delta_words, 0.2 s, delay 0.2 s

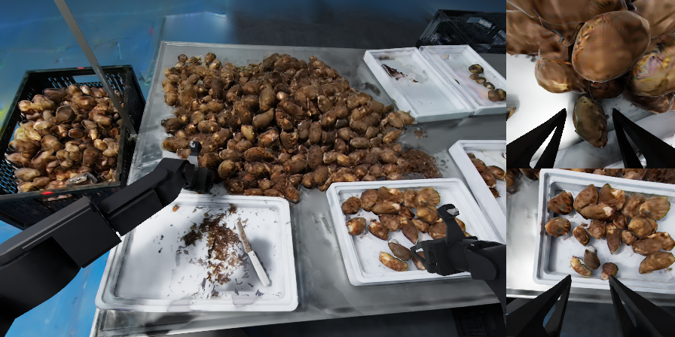R 465 571 158, -2 92 39, 98 -5 17, 58. L -108 690 379, 25 92 30, 96 -20 -21, 68. Camera 714, 7 84 54, 100 -8 0

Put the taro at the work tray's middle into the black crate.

R right 0 open 1 L left 1 away 4 tipaway 1 tipleft 1 close 14
